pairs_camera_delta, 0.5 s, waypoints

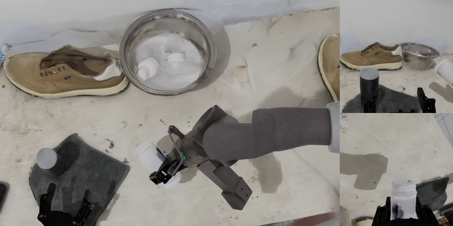R -17 115 975, -38 29 88, -56 68 -47, 43. L -202 161 944, 21 -92 34, 96 14 -22, 70. Camera 1053, 0 -33 -94

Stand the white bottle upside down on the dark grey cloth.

R: position x=-59 y=+5 z=-12 rotation rx=+7.9 ry=-11.9 rz=-5.9 grip=-43 | L: position x=+27 y=+3 z=-17 rotation rx=+0.4 ry=+5.2 rz=+0.6 grip=+1
